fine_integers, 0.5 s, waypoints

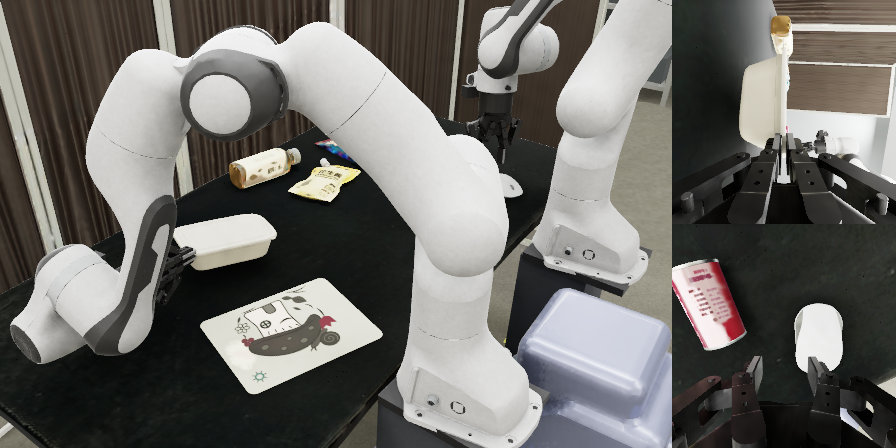R 251 -370 91, -11 13 -99, -55 -83 -5, 43. L 490 340 91, 12 -99 -11, 5 -11 99, 5. Camera -356 947 781, 54 -66 -53, -78 -63 0
25065,-37028,9056,-29148,8686,2204,4269,48971,33959,9050,16770,1287,618,450

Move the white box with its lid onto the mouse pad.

24594,-41076,8184,-30065,6965,1989,8452,32826,37218,9673,16559,3032,2673,20
